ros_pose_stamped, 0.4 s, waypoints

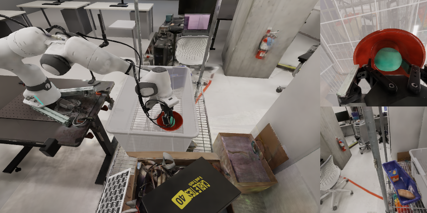R 828 -50 44, 21 -10 -97, 10 99 -7, 78. Camera 844 -593 720, -10 70 -71, 99 14 0
pose: {position: {x: 0.8283, y: -0.0504, z: 0.0445}, orientation: {x: 0.048, y: 0.992, z: -0.043, w: 0.108}}
gripper: {position: 0.0784}

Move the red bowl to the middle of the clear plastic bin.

pose: {position: {x: 0.8134, y: -0.0199, z: 0.1061}, orientation: {x: -0.021, y: 0.993, z: -0.084, w: 0.079}}
gripper: {position: 0.0651}
